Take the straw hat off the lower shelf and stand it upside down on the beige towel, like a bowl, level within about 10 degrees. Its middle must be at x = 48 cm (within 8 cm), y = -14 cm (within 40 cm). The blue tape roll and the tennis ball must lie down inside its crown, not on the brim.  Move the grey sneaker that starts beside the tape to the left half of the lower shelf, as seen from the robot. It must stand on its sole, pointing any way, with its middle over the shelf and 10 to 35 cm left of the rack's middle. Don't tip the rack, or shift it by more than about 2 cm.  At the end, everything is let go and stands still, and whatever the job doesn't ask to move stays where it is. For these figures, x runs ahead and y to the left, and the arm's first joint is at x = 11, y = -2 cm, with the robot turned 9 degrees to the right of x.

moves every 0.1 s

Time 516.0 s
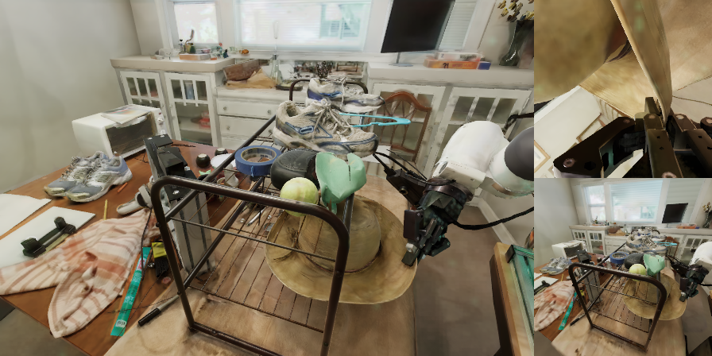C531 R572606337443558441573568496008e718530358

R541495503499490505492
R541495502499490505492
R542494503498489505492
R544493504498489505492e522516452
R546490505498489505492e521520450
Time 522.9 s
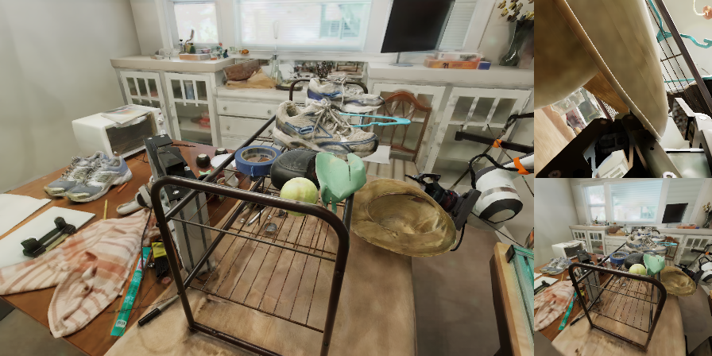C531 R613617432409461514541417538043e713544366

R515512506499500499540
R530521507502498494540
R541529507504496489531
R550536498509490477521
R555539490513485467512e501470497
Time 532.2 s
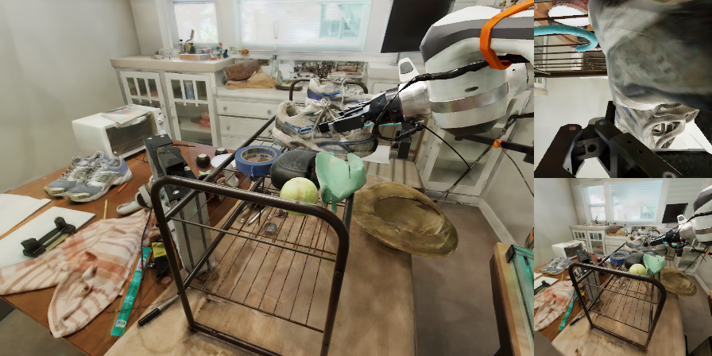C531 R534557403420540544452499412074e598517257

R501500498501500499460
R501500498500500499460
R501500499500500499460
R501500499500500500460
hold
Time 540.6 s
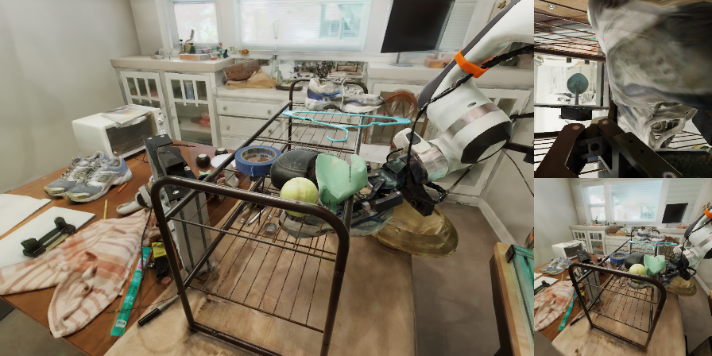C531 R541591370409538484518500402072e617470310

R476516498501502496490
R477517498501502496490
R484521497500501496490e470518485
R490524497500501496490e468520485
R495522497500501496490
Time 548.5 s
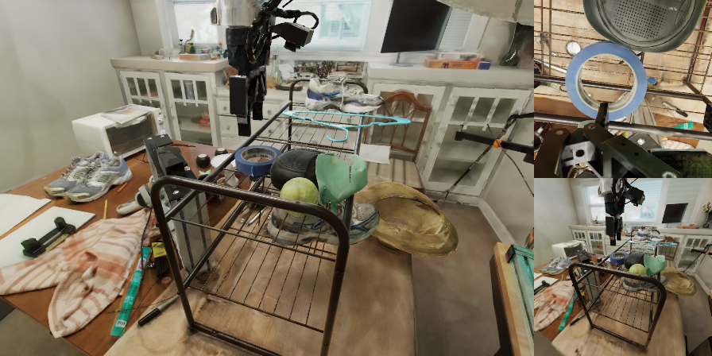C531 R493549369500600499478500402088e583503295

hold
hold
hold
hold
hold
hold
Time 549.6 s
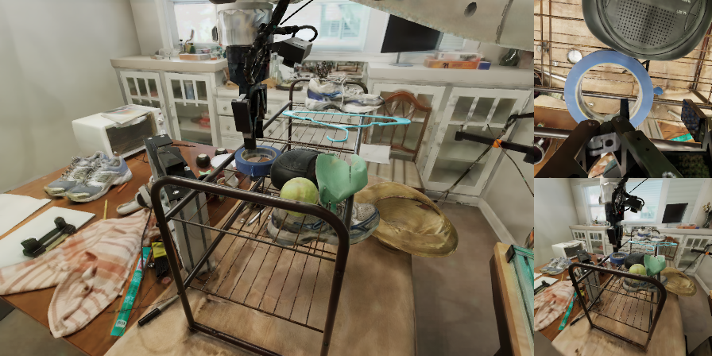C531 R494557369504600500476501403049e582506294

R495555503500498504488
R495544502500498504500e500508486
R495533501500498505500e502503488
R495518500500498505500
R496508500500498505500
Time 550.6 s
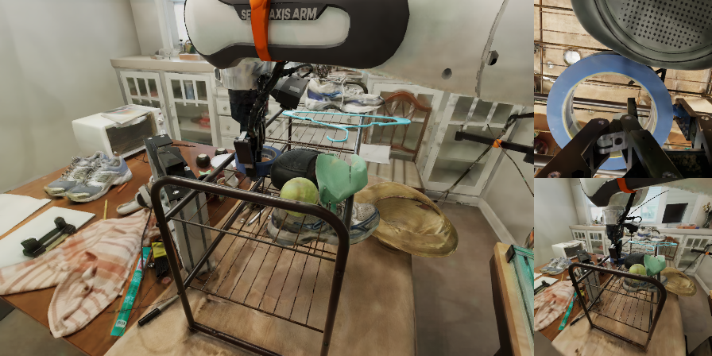C531 R493572371503600501477502403041e580511290

R498500497498498503500
R498499497498499502500
R498498498
R498499499
hold
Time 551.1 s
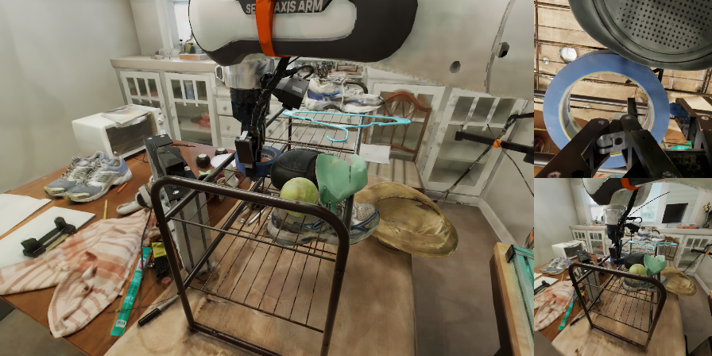C531 R493571370500600500478500402041e581510290

hold
hold
hold
hold
R500500502
R500500502
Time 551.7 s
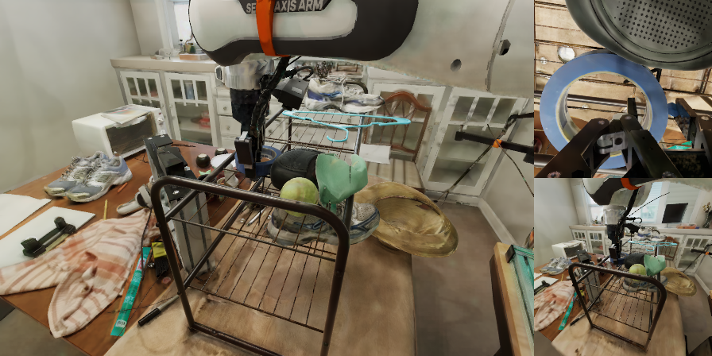C531 R493571370500600499478499402041e581509290

hold
hold
hold
hold
R499499500501500500460
R499499500501500500460
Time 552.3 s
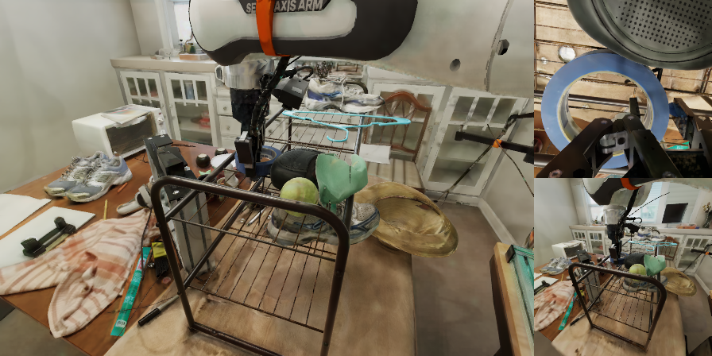C531 R493571370500600499478499402033e581509290

R500500501501500500462
R500500501500500500472
R500500501500500500482
R500500501500500500482
R500500501500500500482
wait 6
R500490500
R500479500
R505458499
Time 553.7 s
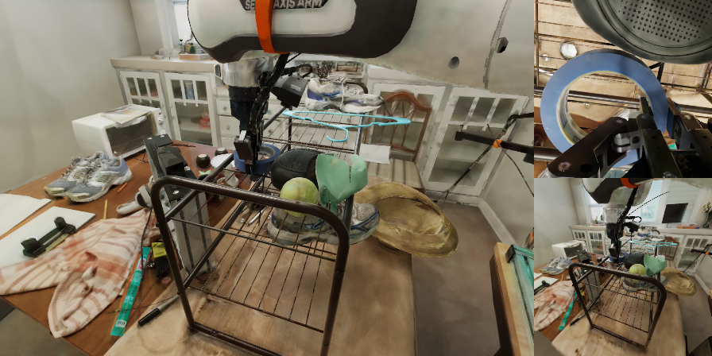C531 R492569371499600501478500402018e582509290

R511439497
R524422494499499499490
R533413492498498499490e528453504
R549416492497497498490e535449498
R561423491496496498490
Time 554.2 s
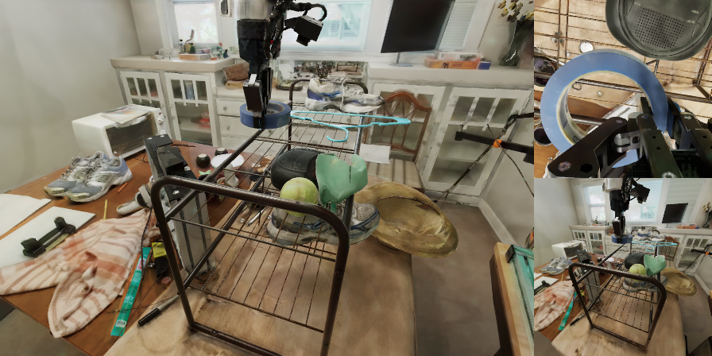C531 R499543372499600504480504402018e587499292

R576441495495496497490
R587459499494496496490
R594475502493496495490
R597484503493496495490e544467480
R597486503493496495490e544469482
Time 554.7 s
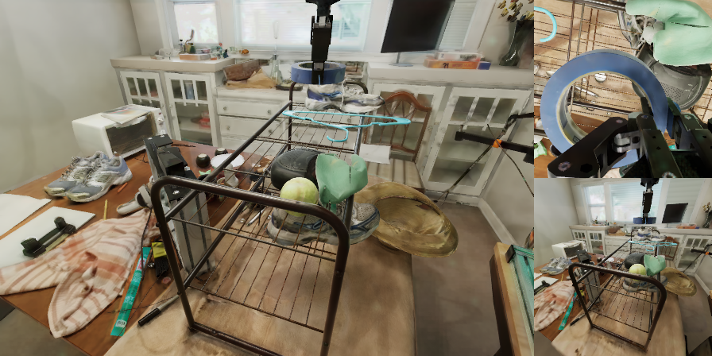C531 R528525377502600502484503401018e598487287

R596486502492495496490
R595487501492495497490
R595487502492495497490
R595494502492494496490
R595501502493494496490
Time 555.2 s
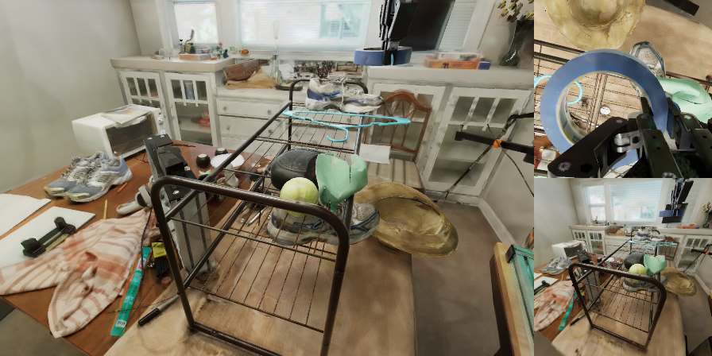C531 R561519383506600497489498401018e609480283

R591518499493493496490
R588532497494493496490
R577552493495492496490
R567567492497491497490e514509469
R553580490499491497490e510513467
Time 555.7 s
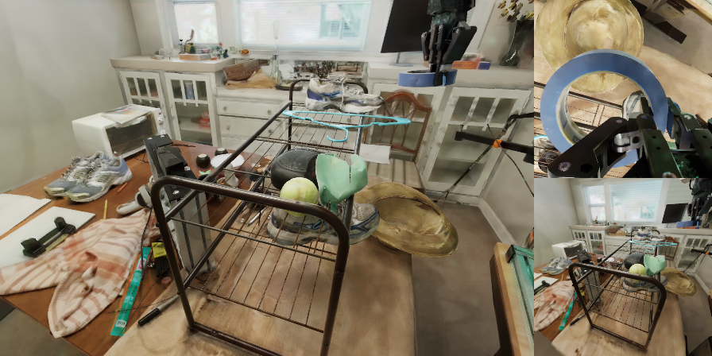C531 R588532385508599490498490401018e615479279

R543587487500492497490
R535590485501492498490
R529591485502492498490
R525592485502493500490
R524592486501493500490
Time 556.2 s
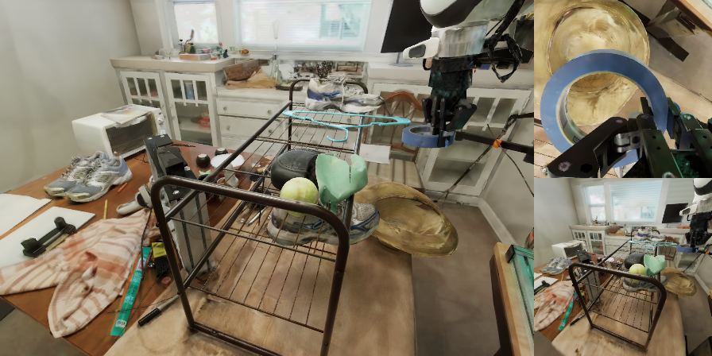C531 R597565382511599489507488401018e616481274

R524591487501494500490
R523591488501493500490
R519589492499493501490
R516587497497493502490
R511579507493494504490
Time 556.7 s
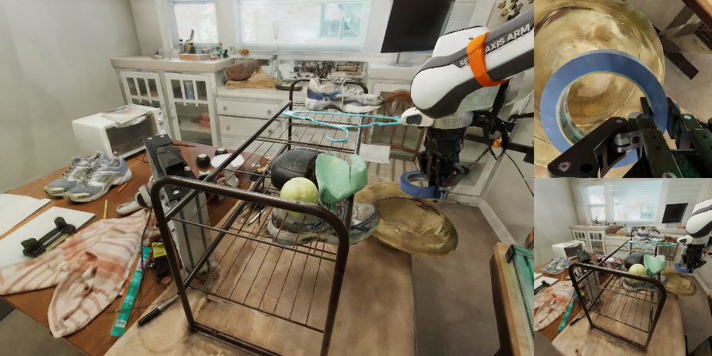C531 R604597380515599492516490402018e613480279

R506573515491494505490
R499562520489495508490
R492552523488495509490
R488543526488495509490
R487538528489495509490
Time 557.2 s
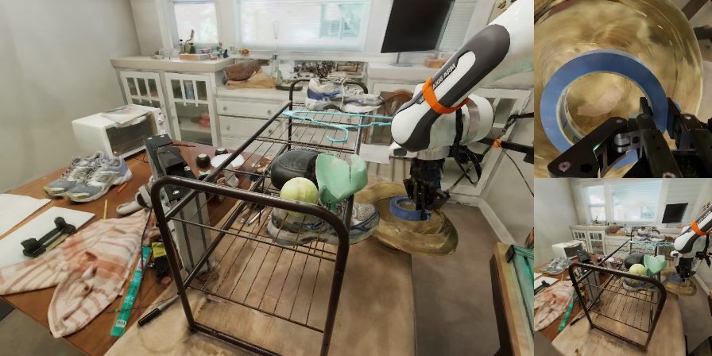C531 R606619388512598483522480405018e607475311

R490537525491495507490
R494540520492495505490
R498540508495496502490
R504540499497497500490e474526524
R508537493498498497490e476523515
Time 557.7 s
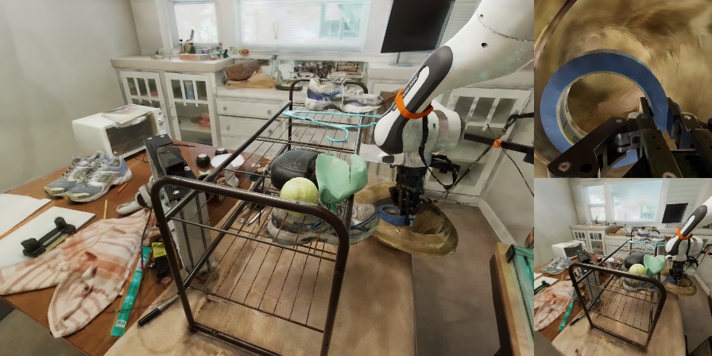C531 R602631394505597476528475407018e603481329

R509533491499498497490
R509523494
R509514496
R509508498
R508505498
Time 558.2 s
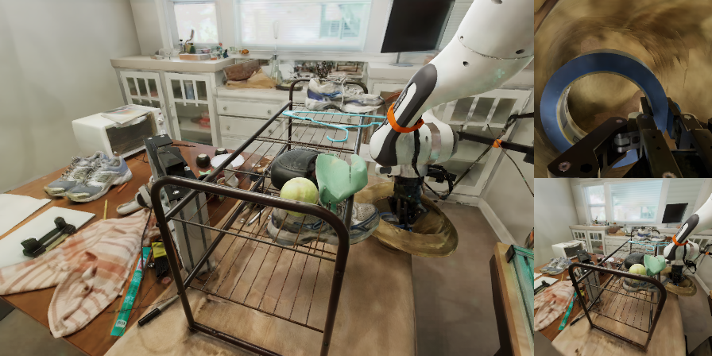C531 R602637393508597475529474408018e599485331

R507505498
R508505497
R507505497
R506504497
R505503497
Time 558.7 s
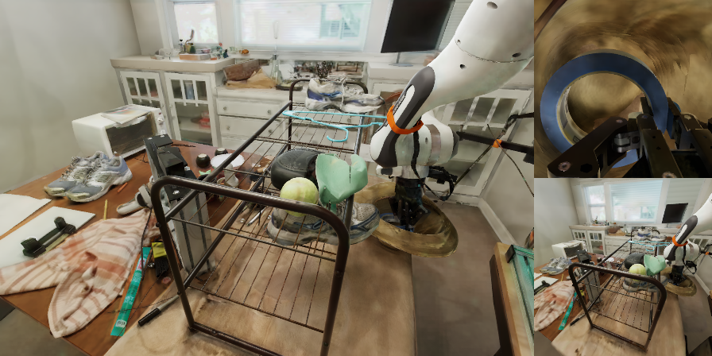C531 R604638393508597475529474408018e598485332

R503501497
R501500498
hold
R499498499
R498498499
R498498499
R498498499
R498498499
R498498499
R499498499
R499498499
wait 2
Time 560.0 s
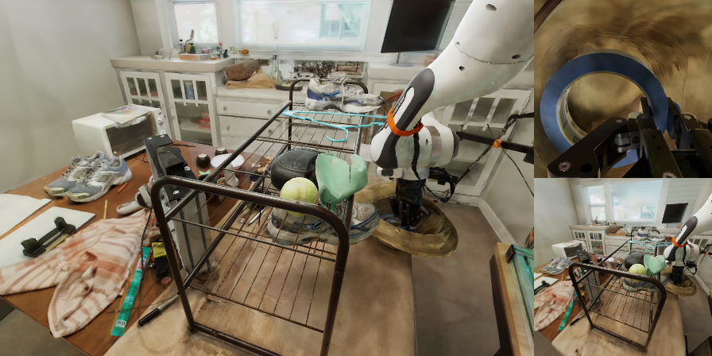C531 R604638393508597475529474408018e598486331

hold
hold
hold
hold
hold
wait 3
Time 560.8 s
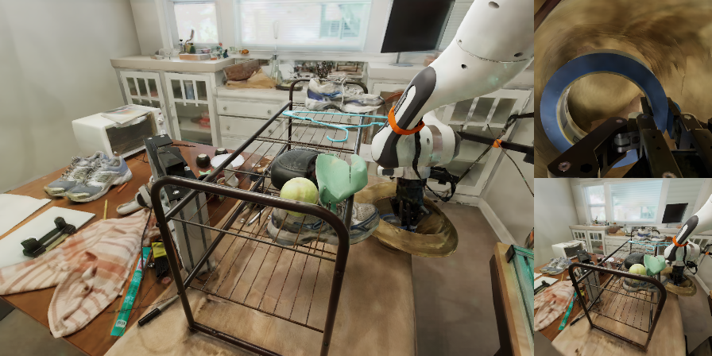C531 R604638393508597475529474408018e598485331

R500500500500500500514
R500500500500500500513
R500491503500500500513
R499481505
R497463505
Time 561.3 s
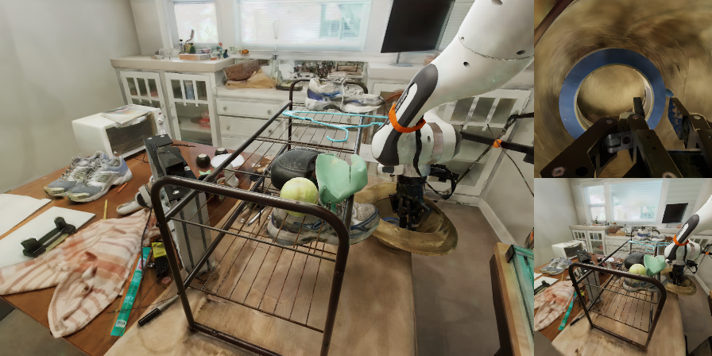C531 R604635395508597477529476407031e600483330

R495449501500500501500
R492442488500500502500
R490440476501499504500
R489450470500499505500e585453482
R490467469498500505500e569465490
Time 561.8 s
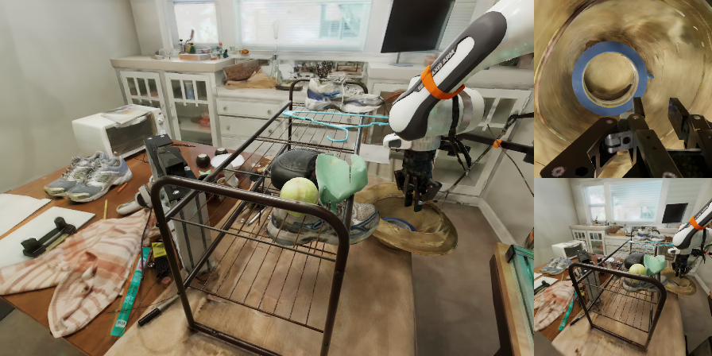C531 R603615394508598483531481407031e615471320

R490476471498500505500
R493484482499500504500
R490470483502498501500
R485455481504497500500
R474438474505496498500
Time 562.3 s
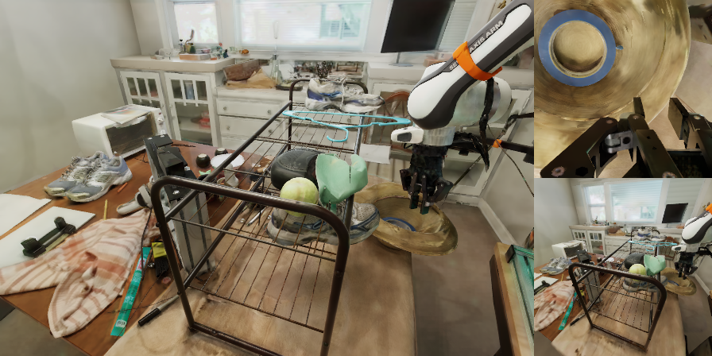C531 R599608382501597478532478408031e627466311

R467424472507493496500
R462417470508492495500
R458413468508492495500
R456413466507494495500
R455414464506494496500
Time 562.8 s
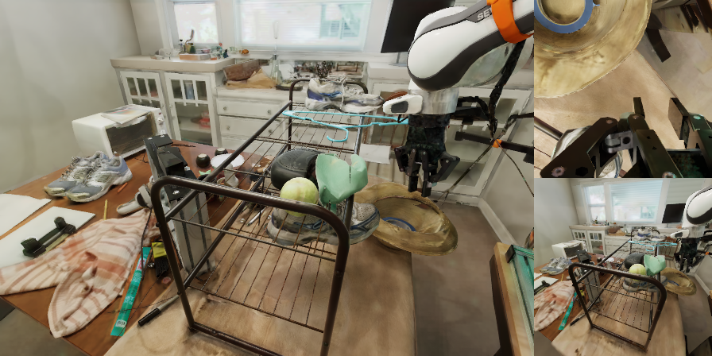C531 R585584369508598481540479411031e627472282

R452418463505495497500
R449421462505495498500
R444426461505495498500
R439430461505495499500
R432438461505494500500
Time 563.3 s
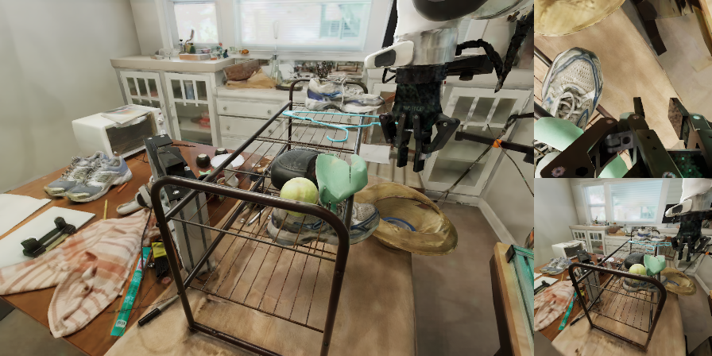C531 R566560355509599486547483413031e630477270

R427445461505494501500
R420455462505493502500
R416461462505493503500
R414470465505493503500
R413475469505494504500
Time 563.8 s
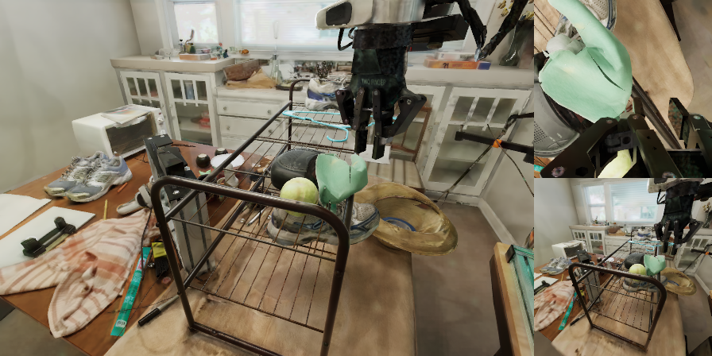C531 R539548342506600495556492417031e628478270

R420482476505495505500
R426486481504495506500
R442488486503497505500
R454490488502497504500
R468491491
